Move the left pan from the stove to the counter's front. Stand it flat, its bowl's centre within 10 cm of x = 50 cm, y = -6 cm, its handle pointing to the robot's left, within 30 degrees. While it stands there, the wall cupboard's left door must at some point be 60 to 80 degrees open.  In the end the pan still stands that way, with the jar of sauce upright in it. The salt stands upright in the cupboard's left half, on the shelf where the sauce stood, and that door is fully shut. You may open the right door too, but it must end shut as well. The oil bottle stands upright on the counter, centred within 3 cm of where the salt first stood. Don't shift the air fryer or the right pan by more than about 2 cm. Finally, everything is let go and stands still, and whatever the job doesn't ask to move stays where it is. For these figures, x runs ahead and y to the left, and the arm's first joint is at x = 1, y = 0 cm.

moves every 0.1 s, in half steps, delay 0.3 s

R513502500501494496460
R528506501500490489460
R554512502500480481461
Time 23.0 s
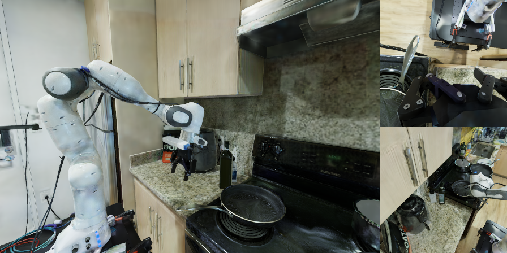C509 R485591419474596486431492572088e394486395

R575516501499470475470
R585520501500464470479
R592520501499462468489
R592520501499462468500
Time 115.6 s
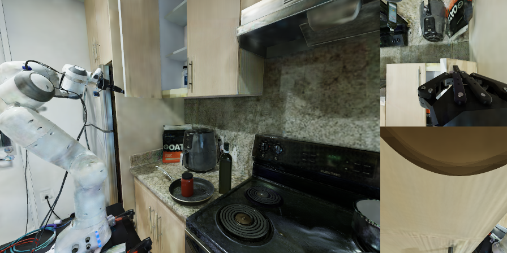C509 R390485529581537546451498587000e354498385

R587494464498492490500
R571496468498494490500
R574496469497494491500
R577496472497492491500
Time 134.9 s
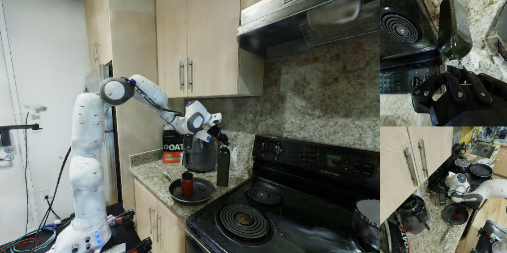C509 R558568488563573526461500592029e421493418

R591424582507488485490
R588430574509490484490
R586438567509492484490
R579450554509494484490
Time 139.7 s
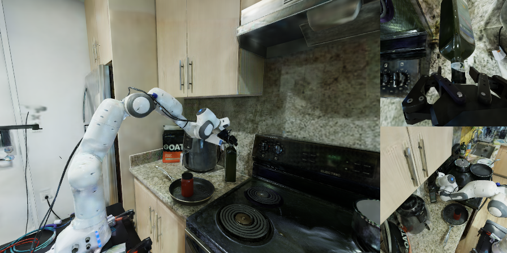C509 R574573509565567536451500587070e438505428

R406476447
R420482455
R427484458
R436486464
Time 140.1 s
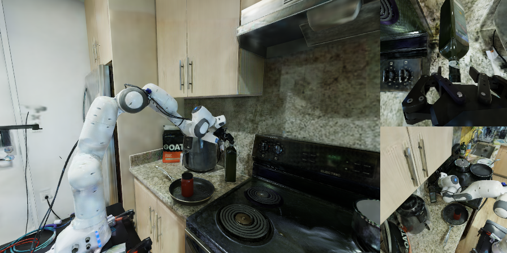C509 R566569505565566537450501587070e432500425

R442488468
R447490472
R453492475
R458494477
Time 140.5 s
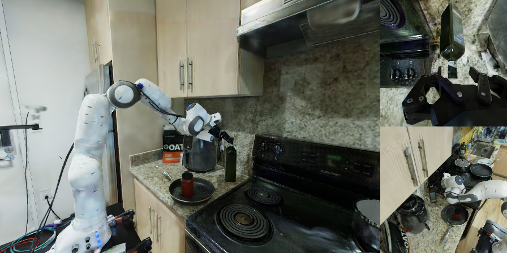C509 R559566501565566537450501586070e425495421

R460494478
R463496479
R463496481503504503500
R466496482503504503500
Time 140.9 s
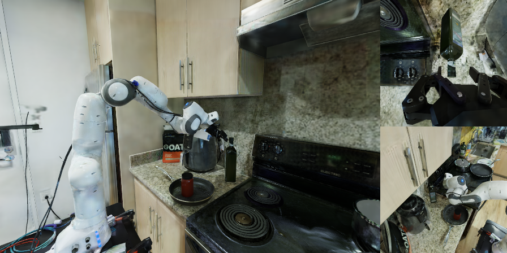C509 R555564498565566537450502586070e421493419

R472498487503504503500
R476500487
R480504490501504504500
R482506492501504504500
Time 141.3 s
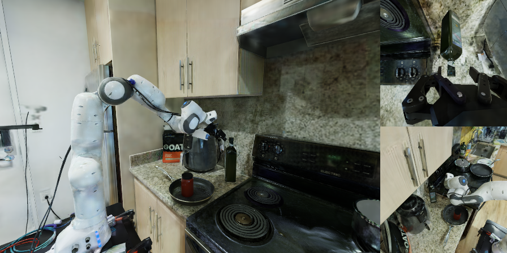C509 R552563497565566537450502586070e418492417

R482506492501504504500
R482506492504504505500
R485504493
R487500494
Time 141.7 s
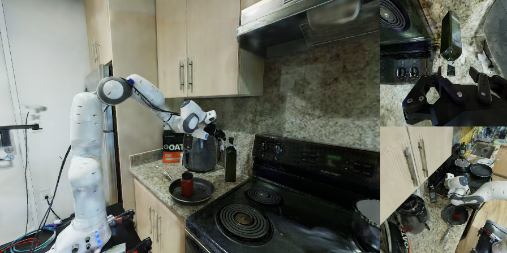C509 R552562497565566536450502586070e418491417

R492500496
R496500499
hold
hold
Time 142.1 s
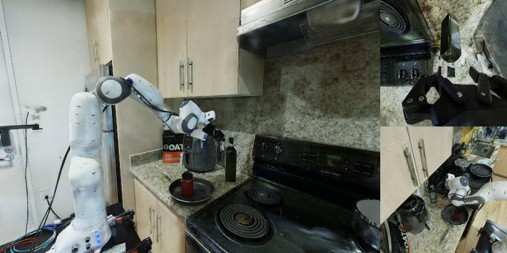C509 R550563496565567536451501587070e416491416

hold
hold
hold
hold
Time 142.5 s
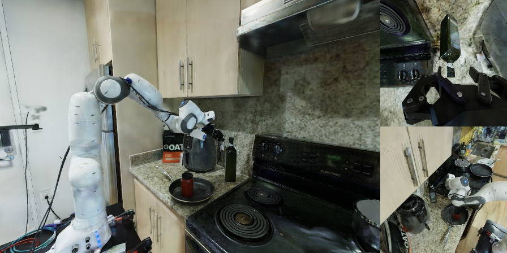C509 R549563495565567537452499587070e416491416

hold
hold
hold
hold
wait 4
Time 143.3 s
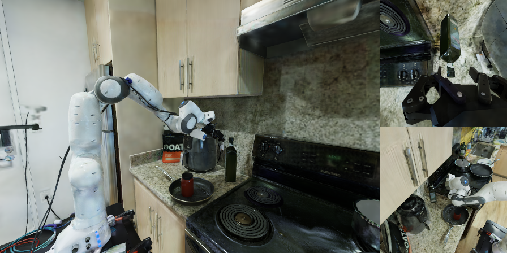C509 R549563495565567537451499587070e416491416

hold
hold
hold
hold
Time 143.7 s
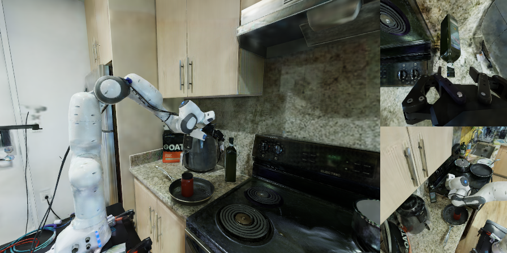C509 R549563495565567536451500587070e416491416

hold
hold
hold
hold
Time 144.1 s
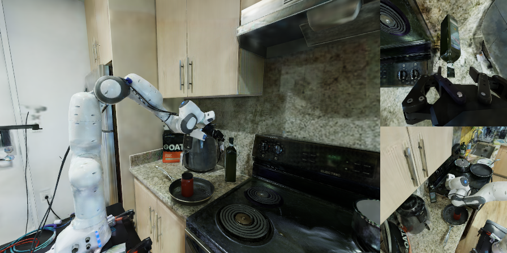C509 R549563495564567536451500587070e416491416

done
